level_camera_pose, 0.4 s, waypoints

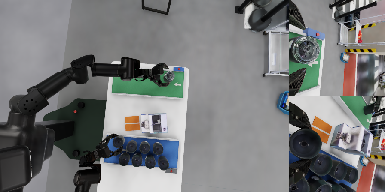R -161 1147 -205, 65 71 27, 39 0 -92, 69. L 174 1179 231, 82 57 5, 7 0 -100, 94. Camera 1283, -1 100 8, 100 1 0
R460787199565571527539500408069 L543795308582557505507500400094

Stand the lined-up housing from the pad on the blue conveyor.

R451787186564571529541501409028 L544796308582557506507500400094
